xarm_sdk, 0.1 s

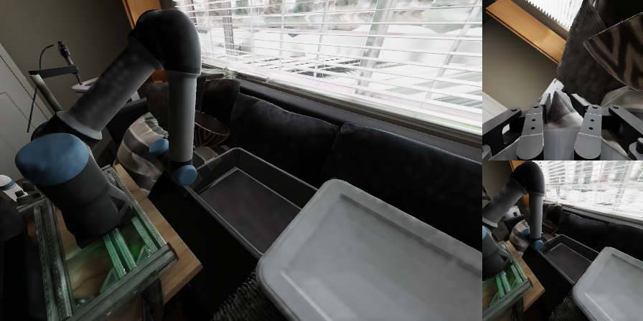R 389 335 284, 40 91 11, 57 -15 -81, 27. Camera 67 -539 782, 52 59 -62, 71 -70 -6
arm.set_servo_cartesian([388.9, 335.4, 284.0, -82.5, -35.7, -27.8])
arm.set_gripper_position(272)

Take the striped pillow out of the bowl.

arm.set_servo_cartesian([385.9, 328.3, 281.7, -81.4, -37.5, -28.1])
arm.set_gripper_position(670)
